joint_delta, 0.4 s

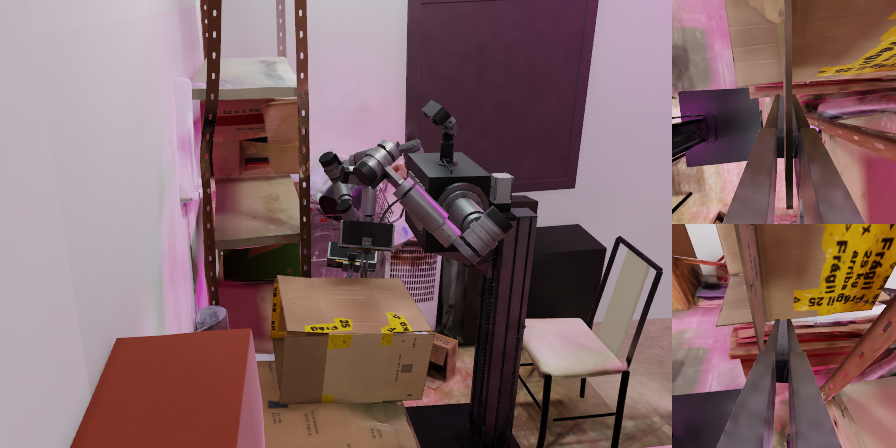R joints -22 65 -15 -112 3 15 57, 292 24 180, 18 92 -36, 98 -15 10, 0. L joints -44 110 26 -86 48 -82 9, 264 117 244, 12 37 -92, 99 -7 9, 3. Camera 527 1773 1033, -10 -93 -34, -99 11 0

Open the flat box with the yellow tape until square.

L503524506525493485506497
